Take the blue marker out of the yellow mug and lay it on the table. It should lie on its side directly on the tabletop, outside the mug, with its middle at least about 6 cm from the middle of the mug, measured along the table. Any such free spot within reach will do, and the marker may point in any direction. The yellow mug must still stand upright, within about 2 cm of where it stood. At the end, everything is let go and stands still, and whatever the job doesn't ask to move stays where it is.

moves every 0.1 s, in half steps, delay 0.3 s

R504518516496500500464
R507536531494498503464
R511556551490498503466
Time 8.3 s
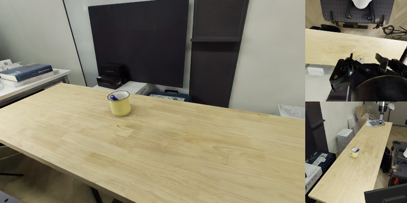C528 R444490345498600499406498533088e400409234

R513570567488498503476
R514572577486498503486
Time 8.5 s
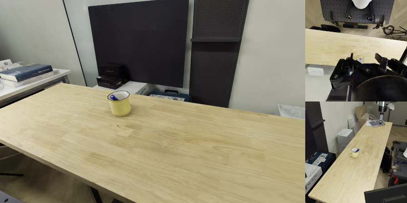C528 R444492345498600498406498533075e401409236

R514570583484496504495
R517568587484498504500
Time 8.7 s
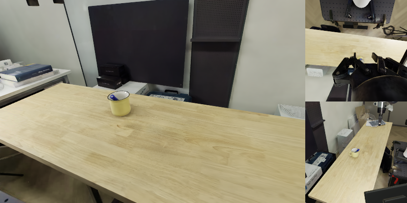C528 R445497348497600496405499533056e403407241

R517566589484498504500
R517566589486498503500
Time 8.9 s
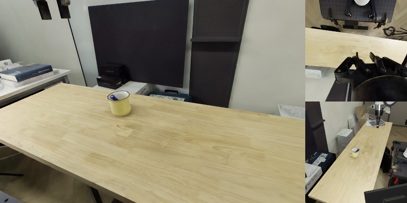C528 R446502352496600493405499532051e406405249

R517566591486498503500
R517564589486498503500
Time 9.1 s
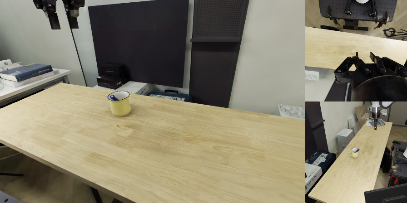C528 R447506356496599490405499531051e408404255

R519564591486500501500
R519566591486500501500
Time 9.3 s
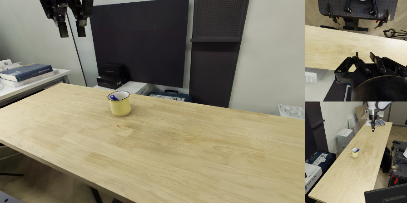C528 R448511361495599487405499530051e411404264

R519566591486500501500
R519566591484500502500
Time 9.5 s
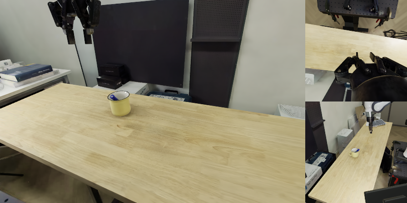C528 R449516366493598483404499530051e414405272

R521566588484500502500
R521566586482498500500
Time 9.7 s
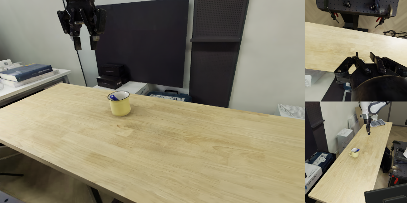C528 R450523373492598480404498529051e418407283

R520566582482498500500
R520564582480498500500
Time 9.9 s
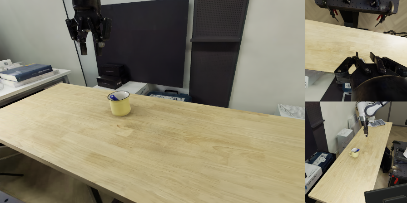C528 R451527377491597478404498529051e420409289

R520564580480500500500
R520566578482500500500
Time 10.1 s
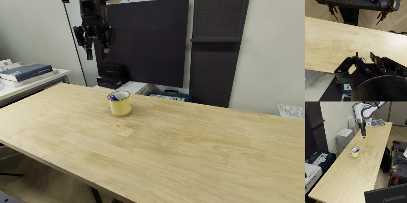C528 R452532383491596475404498528051e423413297

R520568576482500500500
R519564570484500500500
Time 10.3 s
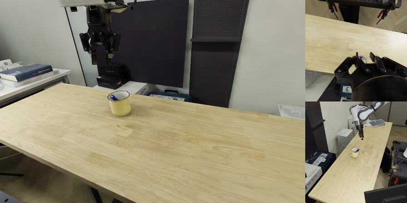C528 R453538389490595471404498527051e426419306

R516546557486500499500
R513540547488500497500
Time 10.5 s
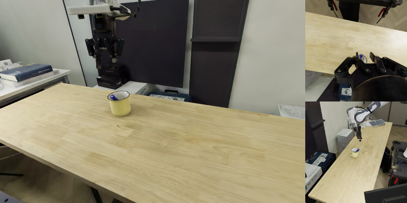C528 R454544394489594468404498527051e428425313

R512534537490500497500
R509530531492500497500
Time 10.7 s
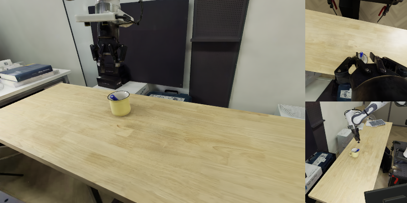C528 R455548397489593466404498526051e430429317

R509526527494502497500
R508520521494502497500
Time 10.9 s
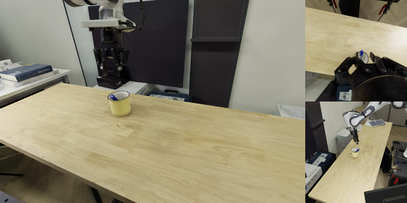C528 R456552400488593464403498526051e431435322

R506510516494502497500
R505506512494502497500
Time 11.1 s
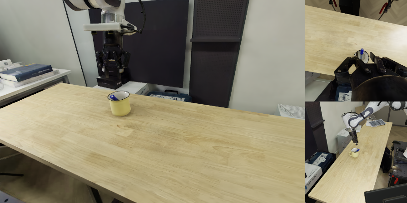C528 R456554402488592464403498526051e432437323

R503506508494502497500
R503508506494502497500
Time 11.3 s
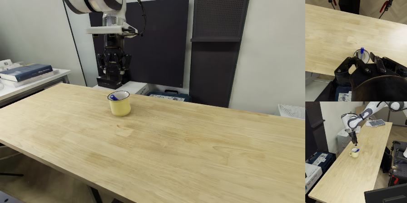C528 R456557403488592463403498526051e432439325

R502512504494500497500
R502512504496500496500
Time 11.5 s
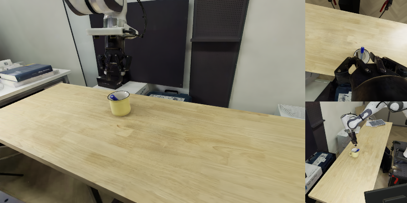C528 R456558404488592463403498526051e432441326

R502506504496500496500
R503500506495500494500
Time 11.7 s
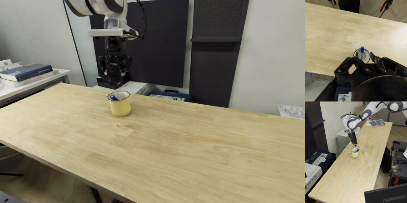C528 R456559404488592463404498526051e433441326

R503496506
R503494506
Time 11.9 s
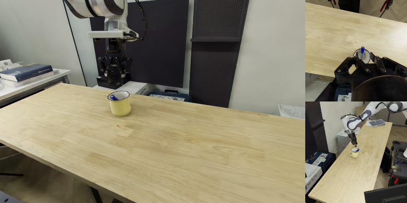C528 R456560404488592462404498526051e433442327

R503494506
R504494504
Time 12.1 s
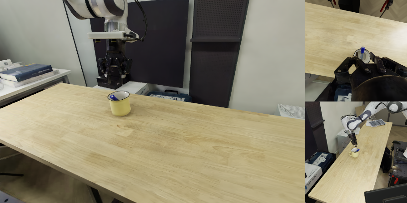C528 R456561404488592462403498526051e433443327

R502496502
hold
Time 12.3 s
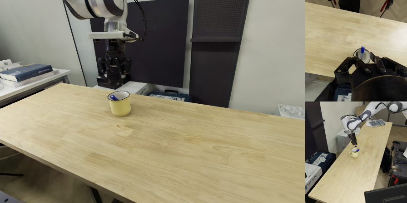C528 R456560404489592462403499526051e432443327

hold
hold
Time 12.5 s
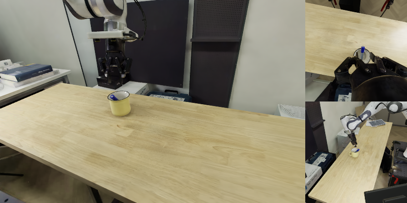C528 R456560404490592462403500526051e432443327

hold
hold
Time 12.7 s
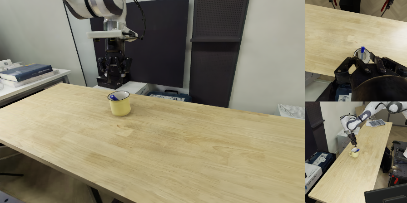C528 R456560404490591461403501526051e432443328

hold
hold
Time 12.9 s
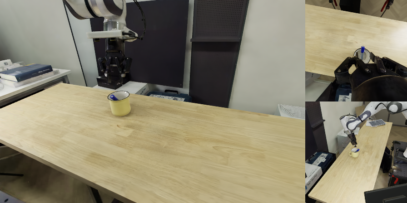C528 R456560404490591461404501526051e432444328

hold
hold
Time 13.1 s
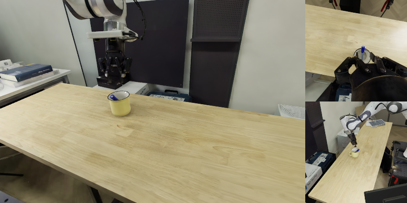C528 R457560404490591461404501526051e432444328

R493514489
R486528479500502502500
R483542472
R483548472
R486548477
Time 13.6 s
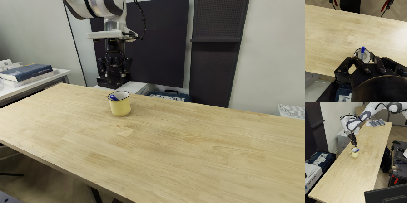C528 R456560404490591460404501526051e432444328

R488538483506502499500
R489530487506502499500
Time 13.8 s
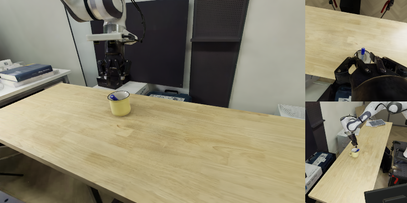C528 R455564401490590459404501526051e432444328

R491524489506502499500
R491522491506502499500
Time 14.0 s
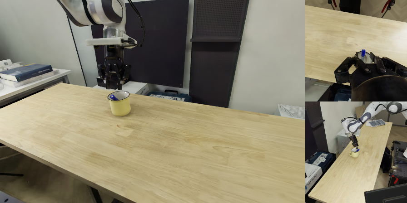C528 R455566400490590458404501526051e432444328

R493520491506502499500
R493520493506502499500
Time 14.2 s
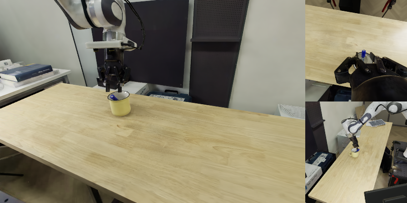C528 R454569399490590459404501526051e432444328

R493522491
R493518495
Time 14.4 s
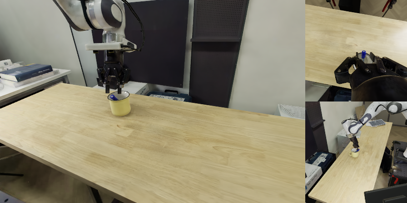C528 R454570398490590459404501526051e432444328

R494514497
R496510498
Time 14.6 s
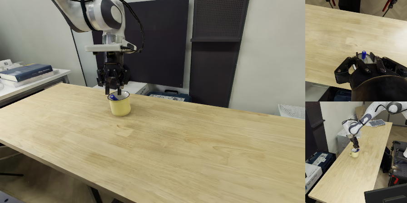C528 R454571398490591459404501526051e432444328

R496508500
R496508500
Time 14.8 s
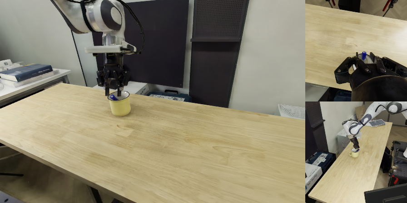C528 R454572397490591459404501526051e432444328

R496504498
R496500496
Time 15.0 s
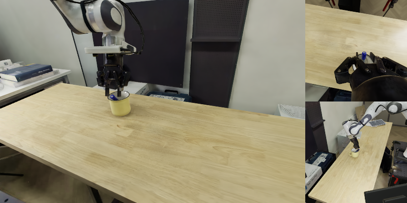C528 R454572397490591459404501526051e432444328

R496496496
R496492496
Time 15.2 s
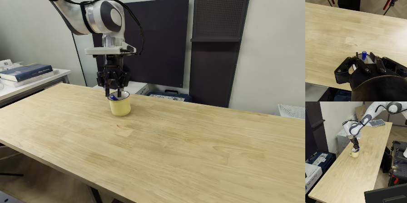C528 R454573398490591460404501527051e432444328

R496490498
R496490498
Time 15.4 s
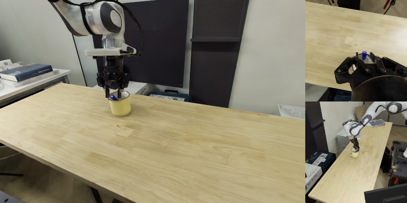C528 R454574397490591461404501527051e432444328

R498494498
hold
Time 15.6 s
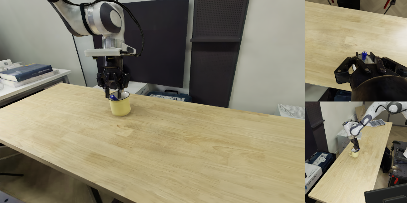C528 R453574397490591461404501527051e432444328

hold
hold
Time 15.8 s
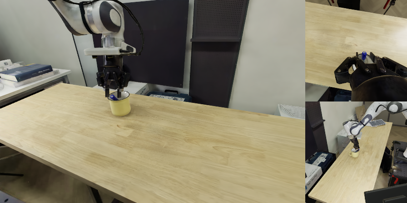C528 R453572397490592461404501527051e432443328

hold
hold
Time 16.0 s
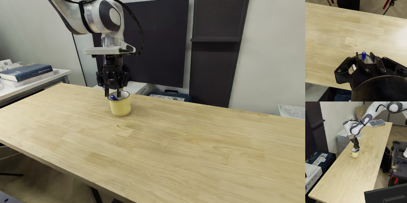C528 R453572397490592461404501527051e432443327

hold
hold
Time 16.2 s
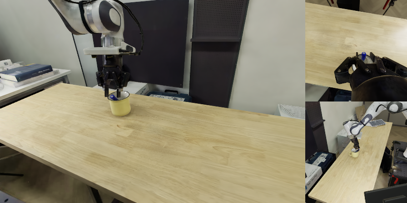C528 R453572397490592461404501527051e432443327

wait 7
R500502502500500500460
R500502502500500500460
R500502502500500500460
R500502502500500500461
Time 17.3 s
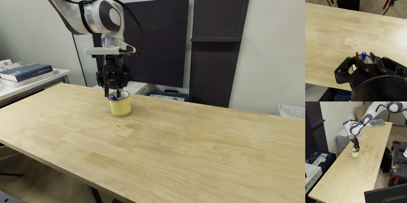C528 R453572397490592461404501527048e432443327

R500504502500500500471
R500504502500500500481
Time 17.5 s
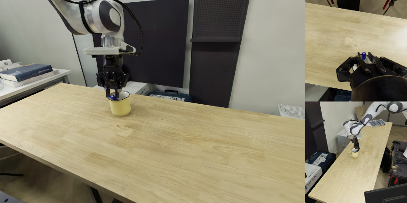C528 R453572397490592461404501527029e432443327

R498492498500500500483
R497480492500500500483
